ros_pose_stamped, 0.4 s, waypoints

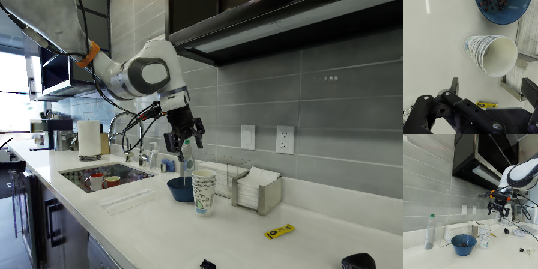R 556 18 228, 34 -2 -94, 94 -1 34, 84. Camera 104 -437 348, 74 67 -8, 67 -74 0
pose: {position: {x: 0.5561, y: 0.0179, z: 0.2276}, orientation: {x: 0.700, y: 0.693, z: 0.118, w: 0.128}}
gripper: {position: 0.0842}

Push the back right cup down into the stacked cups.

pose: {position: {x: 0.5501, y: 0.0240, z: 0.2307}, orientation: {x: 0.695, y: 0.701, z: 0.120, w: 0.110}}
gripper: {position: 0.0840}
